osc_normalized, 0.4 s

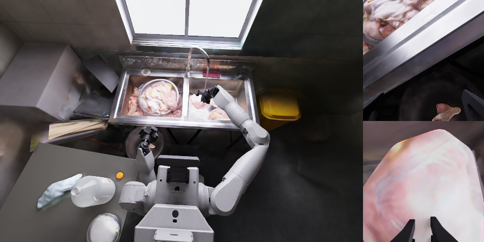R 742 -160 -8, 14 38 -91, 98 -18 7, 15. L 446 242 -5, 80 -2 -60, -35 -83 -44, 89. Camera 44 -16 1124, 40 2 -91, 5 -100 0

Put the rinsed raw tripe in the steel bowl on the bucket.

[-0.365, 0.009, 0.296, 0.015, -0.069, 0.291, 1.00, 0.000, 0.000, 0.000, 0.000, 0.000, 0.000, -0.99]
